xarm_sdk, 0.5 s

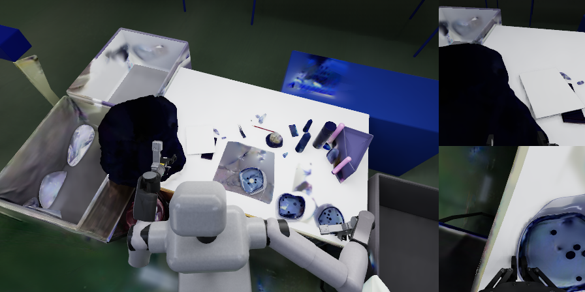R 60 -657 11, 0 -1 -100, 100 -3 0, 6. L 468 229 174, 80 -10 -60, -13 -99 0, 70. Camera -143 -33 1335, 50 -2 -87, -4 -100 0
right.set_servo_cartesian([59.9, -657.5, 10.8, 180.0, 0.4, 88.2])
right.set_gripper_position(68)
left.set_servo_cartesian([467.7, 228.9, 174.1, -179.5, -53.5, -7.7])
left.set_gripper_position(850)

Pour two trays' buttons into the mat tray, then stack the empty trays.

right.set_servo_cartesian([61.2, -657.9, 10.2, 179.8, 0.3, 88.2])
right.set_gripper_position(0)
